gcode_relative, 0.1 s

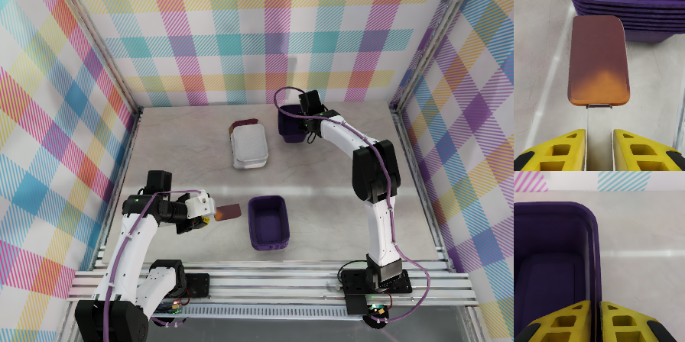R 566 -152 113, 69 -6 -72, -3 -100 5, 6. L 174 207 148, 22 -56 -80, -97 -21 -12, 16. Camera -159 26 947, 52 2 -85, -1 -100 -4

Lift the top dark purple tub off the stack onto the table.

T1 G91 G1 X-1.8 Y0.4 Z-9.1 A0.1 B0.4 C-0.1 S0.0
T2 G91 G1 X0.2 Y0.9 Z0.2 A0.0 B-0.1 C0.5 S0.0
